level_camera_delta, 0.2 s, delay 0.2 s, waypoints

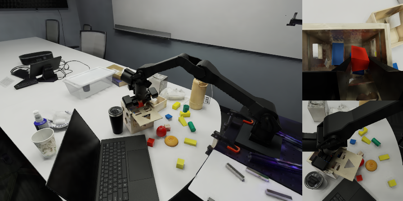R -54 496 743, -8 92 39, 89 -11 45, 28. Camera 618, 1 53 85, 100 -2 0

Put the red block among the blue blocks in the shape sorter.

R500514501500501500513
